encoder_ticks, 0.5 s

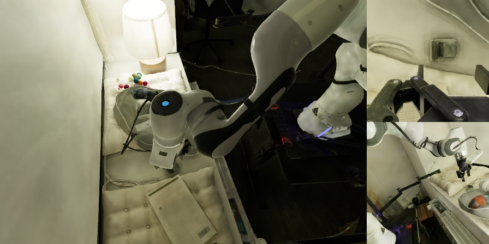R joints 9 36 8 -97 -6 134 -99, 661 183 104, 1 2 -100, -90 -44 -2, 70. Camera 632 432 756, -3 -55 -84, -100 5 0
2146,2452,2135,946,1985,3578,923,70

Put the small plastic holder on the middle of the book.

2145,2456,2137,963,1971,3554,914,70
